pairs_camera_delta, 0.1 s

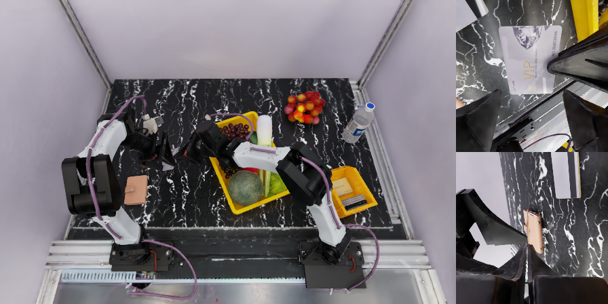R -175 13 978, -78 -4 63, 54 47 70, 0. L -217 41 964, 57 32 75, 82 -18 -55, 74. Camera 963, -1 -50 -86

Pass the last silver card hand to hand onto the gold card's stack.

R: position x=+0 y=+0 z=+0 grip=-1 | L: position x=+4 y=+6 z=+6 rotation rx=+0.0 ry=-1.1 rz=+0.1 grip=+1
